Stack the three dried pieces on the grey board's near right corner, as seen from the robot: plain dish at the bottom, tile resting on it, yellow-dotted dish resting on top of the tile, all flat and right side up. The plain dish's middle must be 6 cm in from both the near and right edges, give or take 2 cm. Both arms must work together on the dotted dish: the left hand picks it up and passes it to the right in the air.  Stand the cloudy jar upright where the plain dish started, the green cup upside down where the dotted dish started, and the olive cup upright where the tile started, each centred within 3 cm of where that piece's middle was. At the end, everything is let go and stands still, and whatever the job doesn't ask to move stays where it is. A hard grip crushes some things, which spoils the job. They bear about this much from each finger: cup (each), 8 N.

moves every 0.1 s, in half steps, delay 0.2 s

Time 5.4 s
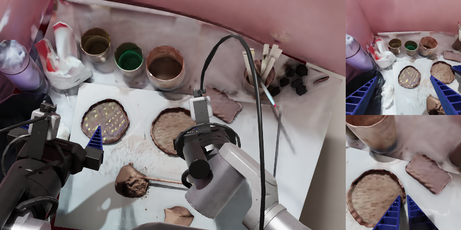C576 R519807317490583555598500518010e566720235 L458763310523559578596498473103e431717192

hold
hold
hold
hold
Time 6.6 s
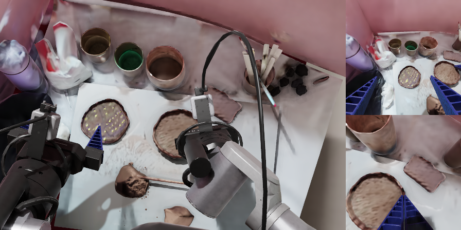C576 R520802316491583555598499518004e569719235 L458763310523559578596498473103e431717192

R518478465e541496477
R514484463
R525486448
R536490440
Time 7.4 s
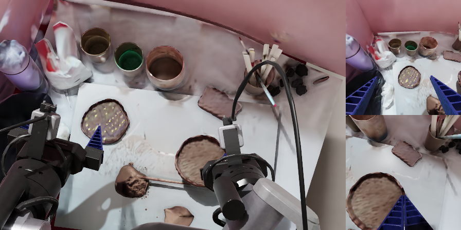C576 R533793298490583555598499518004e587717220 L458763310523559578596498473103e431717192

R534486440
R532486442
R533488444
R535488444e530470436
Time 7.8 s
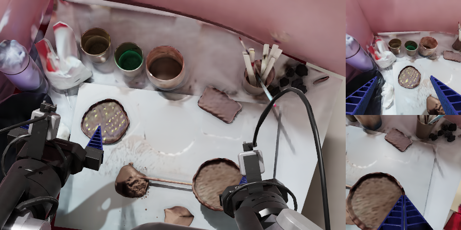C576 R542791286490583555598499518004e596712209 L458763310523559578596498473103e431717192

R531490448e524472442
R527506454
R525520458
R518542469
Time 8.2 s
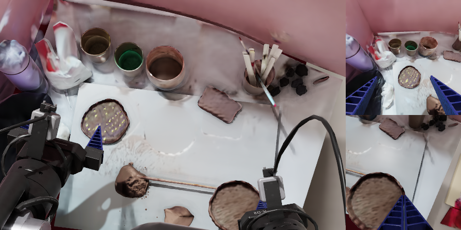C576 R549790275490583555598499519004e601707198 L458763310523559578596498473103e431717192

R509550483
R501542490
R500534492
R498528496
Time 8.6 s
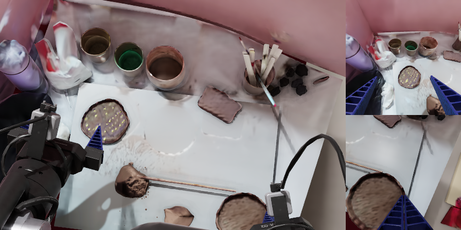C576 R553797270490583555598500519004e602706194 L458763310523559578596498473103e431717192

R496524498
R496518500
R496514500
R496512502
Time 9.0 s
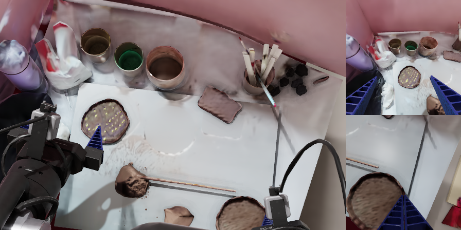C576 R553803269490583555598500518004e599707194 L458763310523559578596498473103e431717192

R494512502
R494512504
R496510502
R496504502
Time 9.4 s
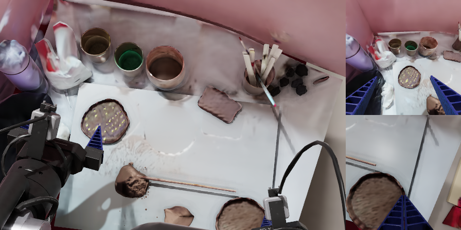C576 R553806269490583555598500518004e598709194 L458763310523559578596498473103e431717192

R494500502
R494498502
R496498502
R496498502
R496498502
R496498500
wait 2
R498498500500500500540
R498500500500500500540
R498500500500498500540
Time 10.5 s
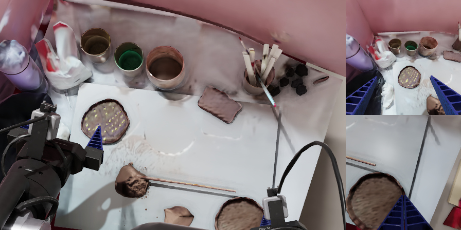C576 R553807269490583555598500518009e598709194 L458763310523559578596498473103e431717192

R500500500500498500540
R502488500500500500540
R502478500500500500540
R498458506500502500524
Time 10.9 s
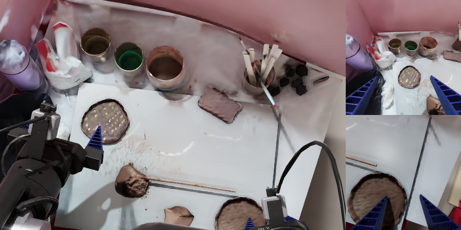C576 R553807270490583555598500519071e598709194 L458763310523559578596498473103e431717192

R497444508500504500509
R480454535502508502500
R471474556500512500500
R473482556502512500500
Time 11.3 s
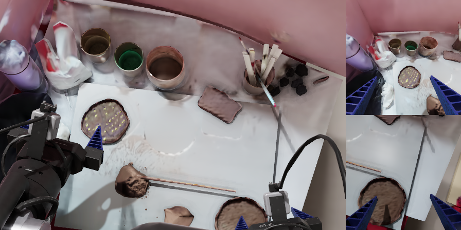C576 R552798271491583555599500516103e600708195 L458763310523559578596498473103e431717192

R477490556502512500500
R478500557500516500500
R470496568500518500500e440540542
R483498543500510498500
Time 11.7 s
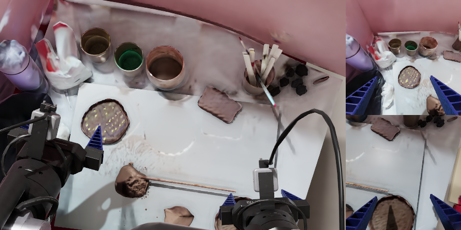C576 R546795282496583556600500507103e593714202 L458763310523559578596498473103e431717192

R483498545500510500500
R481502555500516498500
R470496570502516500500
R483500543500510500500
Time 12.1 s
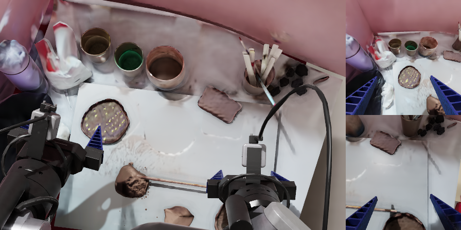C576 R541795293502583556600500497103e583720209 L458763310523559578596498473103e431717192

R485498543500512500500
R479500553498516498500
R470496568500516500500
R483500545500510500500
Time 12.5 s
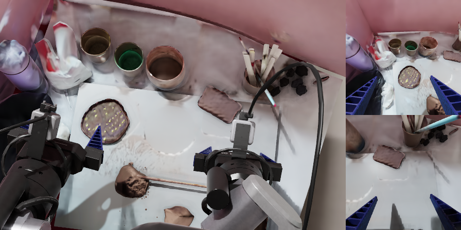C576 R536794304507583555599500487103e573723218 L458763310523559578596498473103e431717192

R486502541500510498500
R485502547500514498500e470484562
R479498549500512500500e476480568
R486500539500508496500
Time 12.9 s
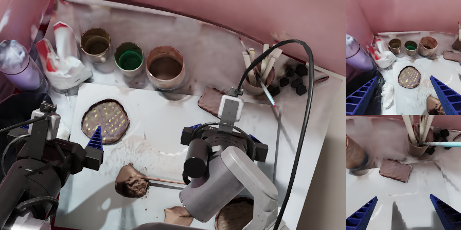C576 R531794314512583555597501477103e564722229 L458763310523559578596498473103e431717192

R490502525
R497510518
R505516516500502500500e506484532
R503516512e510482533
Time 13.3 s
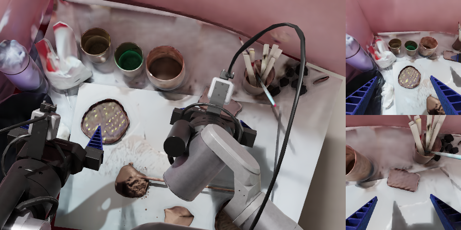C576 R528794322516583554596500472103e559719238 L458763310523559578596498473103e431717192

R507510514500500498500
R503510510
R500512508
R500512508
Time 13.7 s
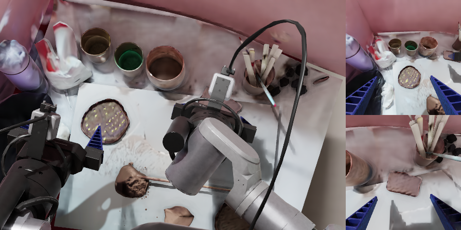C576 R528797324516583554596500471103e559717243 L458763310523559578596498473103e431717192

R502510508e501484524
R502504506e505486522
R506500506
hold
